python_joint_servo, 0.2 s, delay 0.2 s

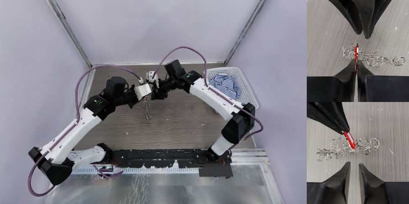R joints 38 97 91 -42 -43 -37, 275 34 236, -3 84 -54, 100 4 0, 15. L joints -35 64 65 -35 16 33, 255 88 259, 48 -69 -54, -88 -37 -31, 3. Camera -112 15 856, 49 2 -87, 0 -100 -3
right.servo_j([0.657, 1.697, 1.589, -0.728, -0.746, -0.646])
right.gripper.move(0.015)
left.servo_j([-0.612, 1.123, 1.139, -0.613, 0.286, 0.573])
left.gripper.move(0.003)

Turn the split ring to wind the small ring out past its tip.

right.servo_j([0.657, 1.695, 1.589, -0.728, -0.744, -0.646])
right.gripper.move(0.016)
left.servo_j([-0.609, 1.124, 1.144, -0.610, 0.285, 0.577])
left.gripper.move(0.000)
